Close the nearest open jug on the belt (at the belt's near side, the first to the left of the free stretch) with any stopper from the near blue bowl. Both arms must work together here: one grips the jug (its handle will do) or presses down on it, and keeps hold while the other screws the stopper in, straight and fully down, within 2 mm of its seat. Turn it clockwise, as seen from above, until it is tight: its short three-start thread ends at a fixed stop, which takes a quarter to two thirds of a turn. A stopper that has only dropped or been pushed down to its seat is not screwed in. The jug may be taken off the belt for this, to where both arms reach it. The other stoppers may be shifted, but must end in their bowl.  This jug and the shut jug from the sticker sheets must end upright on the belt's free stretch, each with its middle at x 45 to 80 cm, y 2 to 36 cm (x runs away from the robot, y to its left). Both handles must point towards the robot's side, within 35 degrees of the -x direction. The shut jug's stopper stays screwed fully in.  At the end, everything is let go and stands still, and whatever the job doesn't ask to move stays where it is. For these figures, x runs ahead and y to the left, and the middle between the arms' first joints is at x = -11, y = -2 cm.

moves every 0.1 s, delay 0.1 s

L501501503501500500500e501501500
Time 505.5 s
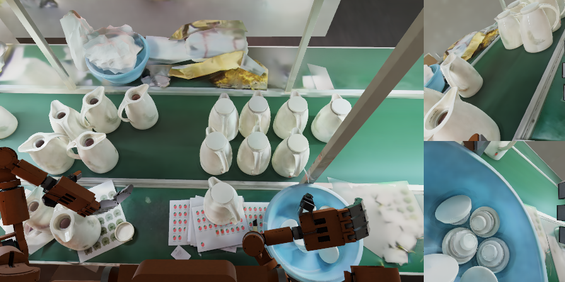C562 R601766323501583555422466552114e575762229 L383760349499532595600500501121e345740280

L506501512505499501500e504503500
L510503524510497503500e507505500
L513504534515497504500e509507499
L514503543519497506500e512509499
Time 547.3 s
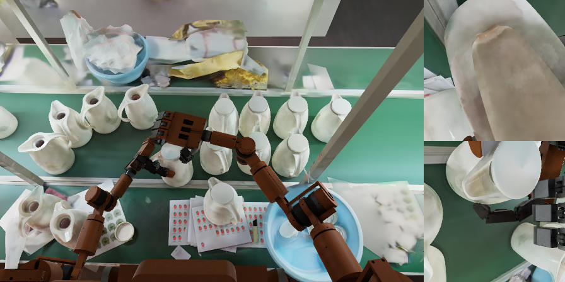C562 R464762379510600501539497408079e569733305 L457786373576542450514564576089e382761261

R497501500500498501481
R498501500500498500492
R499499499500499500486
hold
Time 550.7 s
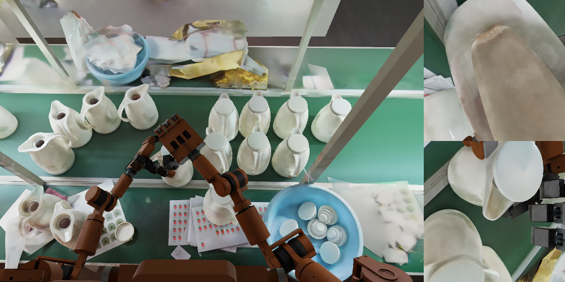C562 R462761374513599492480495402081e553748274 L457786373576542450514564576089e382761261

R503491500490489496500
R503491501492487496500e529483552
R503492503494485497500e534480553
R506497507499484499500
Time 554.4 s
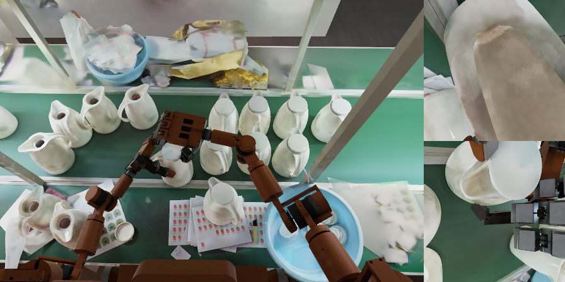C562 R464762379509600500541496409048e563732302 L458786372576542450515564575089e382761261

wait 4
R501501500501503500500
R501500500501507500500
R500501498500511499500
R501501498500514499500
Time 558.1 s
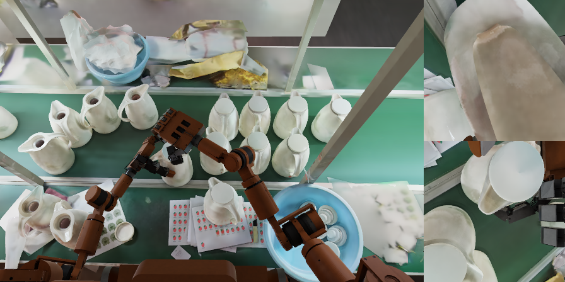C562 R465758376521596484502483401089e560741291 L457786373576542450514564576089e382761261

R500499502500491502500
R500501501500495503500
R499502502502493503500
R498501500502493504500e505498505
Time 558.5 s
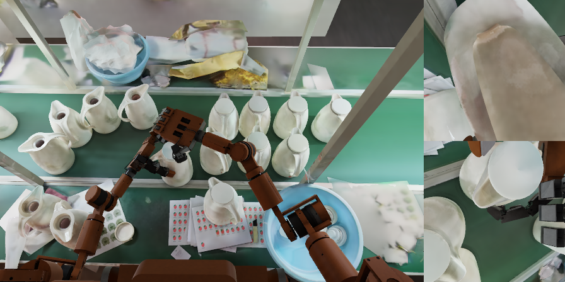C562 R465758377521597489516485402089e564738297 L457786373576542450514564576089e382761261

R499502501501494504500e505498505
R500501501501496502500
R499500500501497502500
R499501501501496503500
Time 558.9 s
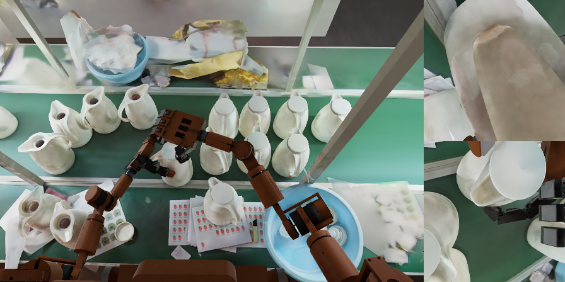C562 R465760378518598493524489404089e565737299 L457786373576542450514564576089e382761261

R498501500501496503500
R498501500501496503500
R499501501501496502500
R498501500501497503500
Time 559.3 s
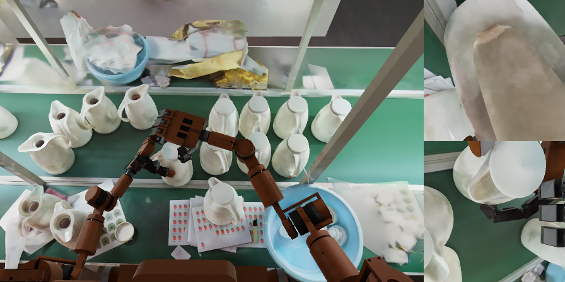C562 R465760379515599497530492405089e564737299 L457786373576542450514564576089e382761261

R499502501501497503500
hold
R499500500501497501500
R499501501502496502500
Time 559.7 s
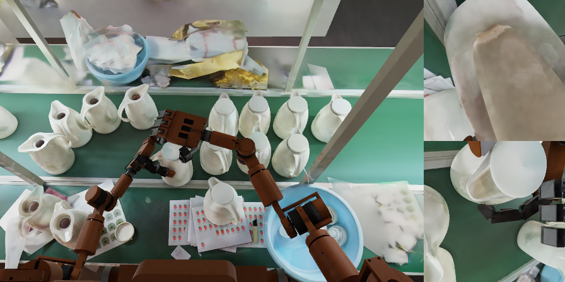C562 R465761379513599498534494406089e563736299 L457786373576542450514564576089e382761261

R499501500501496503500
R499501500501497503500
hold
hold
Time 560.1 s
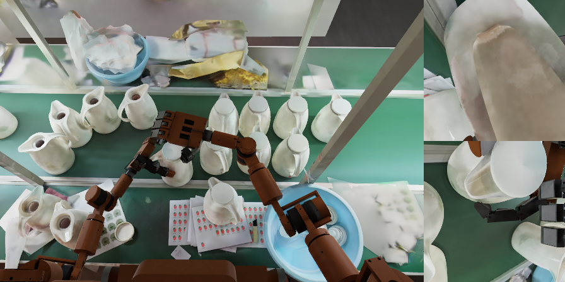C562 R464762379509600502539498408089e562734300 L457786373576542450514564576089e382761261

hold
hold
R499500500499499500491
R498500501499499500491
R498499501500498500481
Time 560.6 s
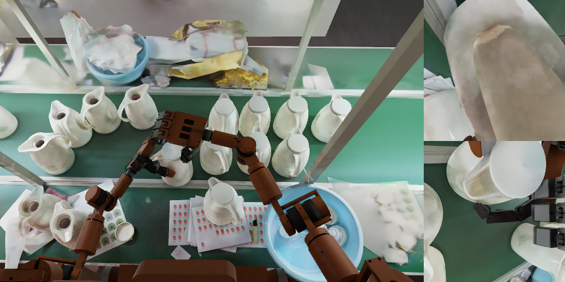C562 R464762379509600501539497408079e562733301 L457786373576542450514564576089e382761261

R497499501500497500481
R499500501500499500492
R499500500500500500486
hold
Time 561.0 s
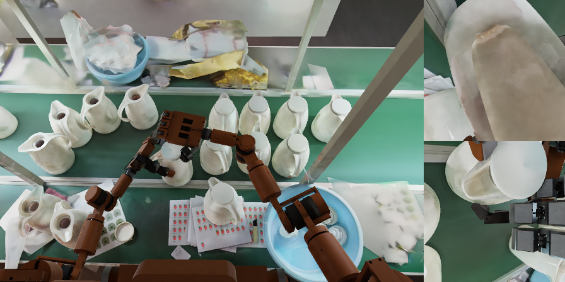C562 R463761380509600501542497409048e561731302 L457786373576542451514564576089e382761261

hold
hold
hold
hold
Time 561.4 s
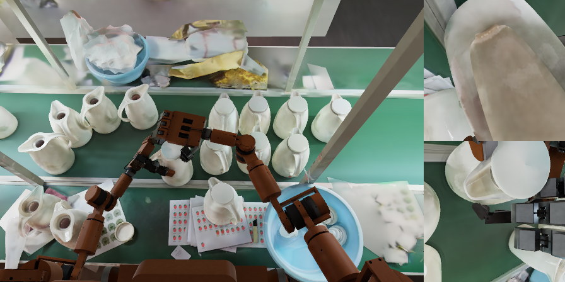C562 R463762380509600502542497409047e561731302 L457786373576542451514564576089e382761261

R500500499500503500500
R501500498500507500500
R502501498500512499500
R501502497500515499500
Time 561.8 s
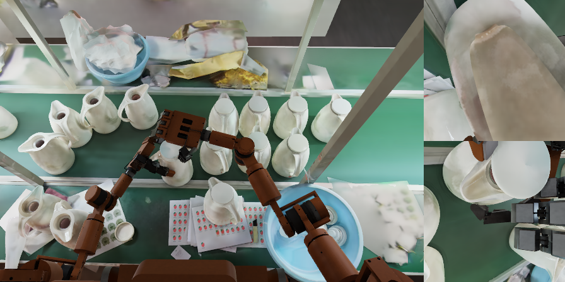C562 R463760379509600501535498406047e562735299 L457786373576542451514564576089e382761261

R502502498500511499500
R501502498500509499500
R501501498500510499500e510512492
R501501499501511499500e512511493
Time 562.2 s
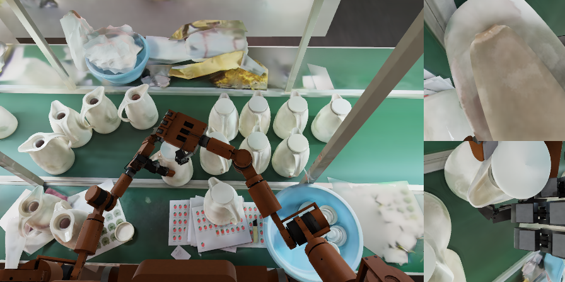C562 R463760378510600498518497402047e564743292 L457786373576542451514564576089e382761261

R501502500501507499500
R501501500500507499500
R501501498500510499500
R501501499501511498500
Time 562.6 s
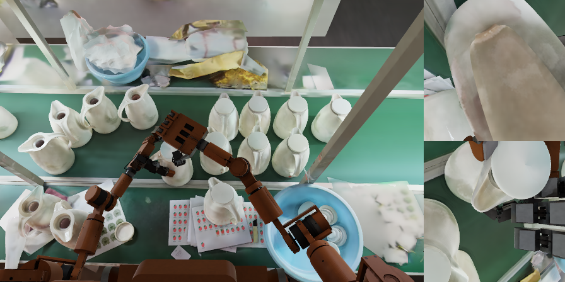C562 R463761377510599497505496400047e566746288 L457786373576542451514564576089e382761261

R501500500501507499500e497504491
R501501499501508499500e492504487
R500500498501510499500
R501501499501511498500
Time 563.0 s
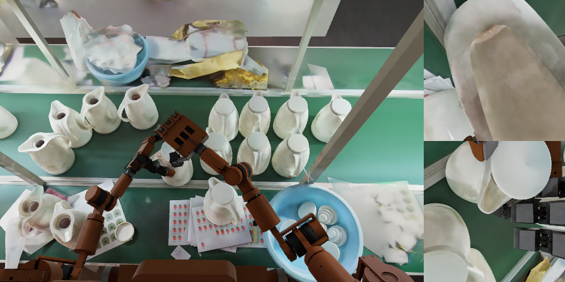C562 R464761377510599496492497400047e562748282 L457786373576542451514564576089e382761261

R500501498500507499500
R500501498500506499500e486499485
R499501498500508500500
R500501500500505499500
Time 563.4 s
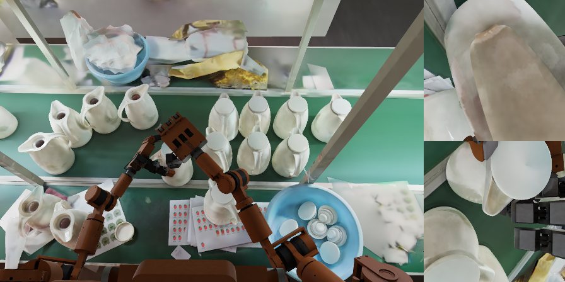C562 R463761376511599495480497402047e553749273 L457786373576542451514564576089e382761261

hold
hold
hold
hold
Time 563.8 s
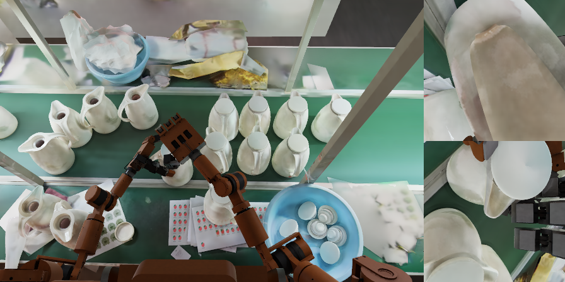C562 R463761375511599494478497403047e550748270 L457786373576542451514564576089e382761261

R500498499498498499540
R501496499495496498540
R502493500492492497515
R503492500490489496500e519488545
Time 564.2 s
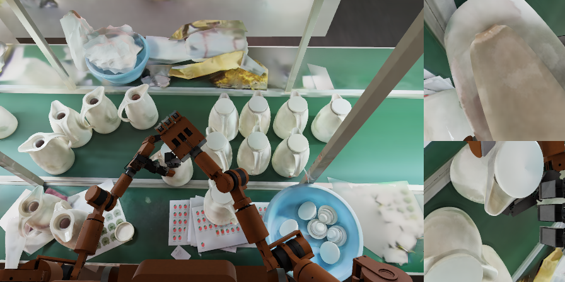C562 R463760375514599490482492402088e551746274 L457786373576542451514564576089e382761261

R503491501492486496500e529486553
R507493505495485495500
R504496505498485499500
R501498504501484502500
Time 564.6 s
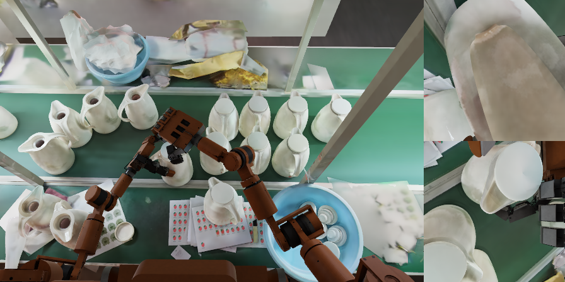C562 R464757376522596484502483401089e558740291 L457786373576542451514564576089e382761261

R499498501500491503500e515493517
R499500501500494503500e512497511
R501503503503493503500
R499501501502493504500
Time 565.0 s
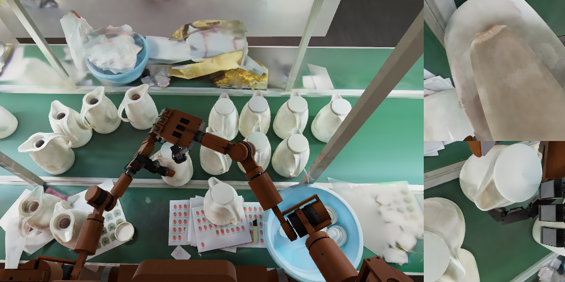C562 R464757377521597490517486402089e564738297 L457786373576542451514564576089e382761261

R499502501501494503500
R499501501501496502500
R499500500501497502500
R499501501501497503500
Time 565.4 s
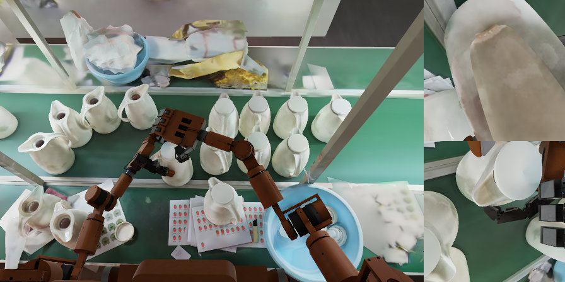C562 R465759378518598493524489404089e564737298 L457786373576542451514564576089e382761261

R499501501501496503500
R499501500501496502500e503498504
R499502500501496502500e503498504
R499501502502496503500
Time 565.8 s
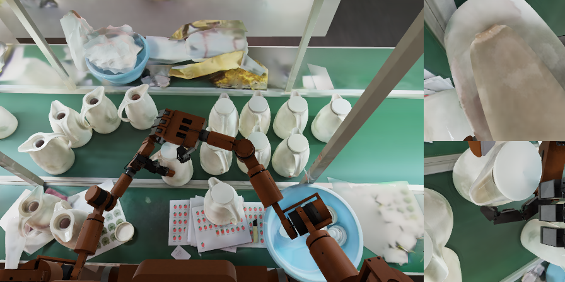C562 R464759378515599496530492405089e564736299 L457786373576542451514564576089e382761261

R499501501502496503500
R499501500501497503500
R499501501501497503500
R499502501501496502500
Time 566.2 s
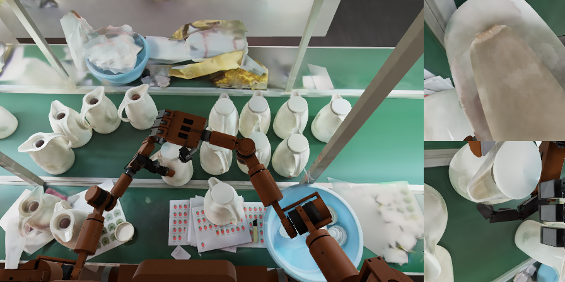C562 R464760379512599500535496406089e563736299 L457786373576542451514564576089e382761261

R498501500501497502500
hold
hold
hold
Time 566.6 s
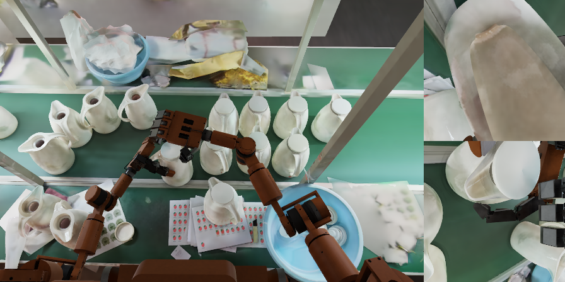C562 R464761379509600502538498407089e562734300 L457786373576542451514564576089e382761261

hold
R500501501500499500491
R499501501500499500491
R499501501500499500481
R499502501500498500481
